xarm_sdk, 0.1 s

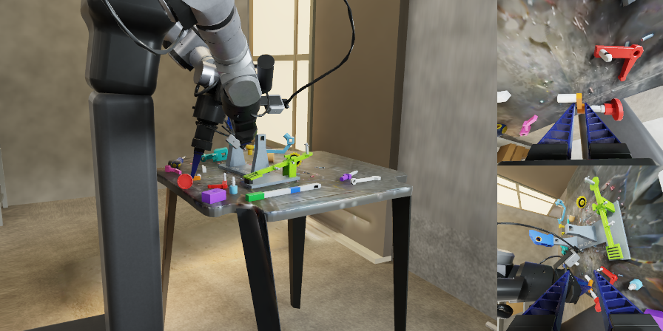R 229 -100 145, 39 75 -53, 4 -59 -81, 45. L 133 22 21, -25 -4 -97, -31 -94 12, 20. Camera -218 -1180 325, 39 90 -22, 92 -40 0
right.set_servo_cartesian([229.4, -100.1, 145.0, -123.5, -14.8, -17.5])
right.set_gripper_position(368)
left.set_servo_cartesian([132.5, 21.8, 21.5, 173.2, 13.0, -19.5])
left.set_gripper_position(165)

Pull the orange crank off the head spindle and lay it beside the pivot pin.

right.set_servo_cartesian([229.4, -100.1, 145.0, -123.6, -14.8, -17.5])
left.set_servo_cartesian([131.6, 22.2, 16.5, 173.2, 13.1, -19.6])
left.set_gripper_position(156)
